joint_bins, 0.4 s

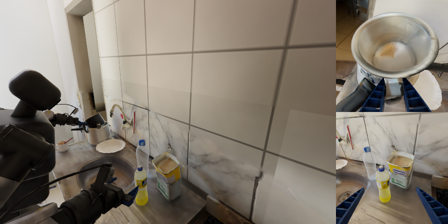R joints 39 -27 -64 -124 57 -67 31, 241 -409 255, 89 38 -27, 39 -92 -3, 101. L joints 13 41 47 -103 -92 -59 -77, 383 519 189, 90 -11 -41, 9 -90 43, 27. Camera 16 -883 698, 66 69 -30, 73 -69 0

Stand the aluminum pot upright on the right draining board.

128 128 128 128 128 128 128 255 129 133 133 126 130 124 123 0
